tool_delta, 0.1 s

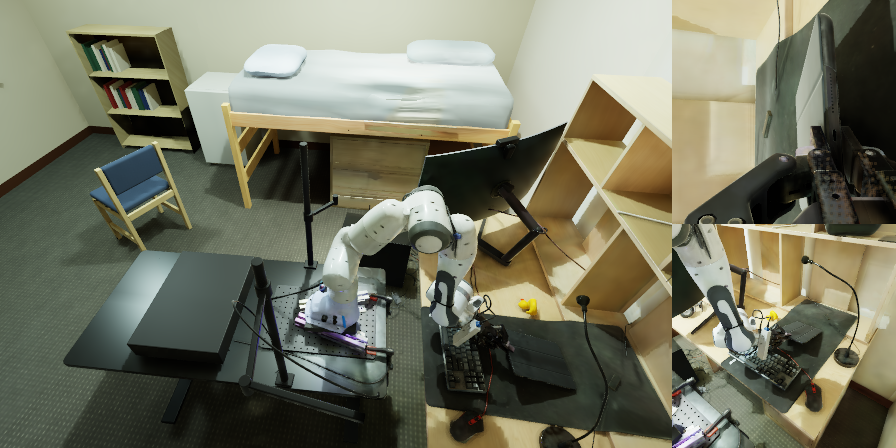R 623 1146 577, 76 30 -57, -33 94 6, 14. Camera 1233, 0 68 74, 100 0 0

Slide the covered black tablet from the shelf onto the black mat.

R479490510503495499486
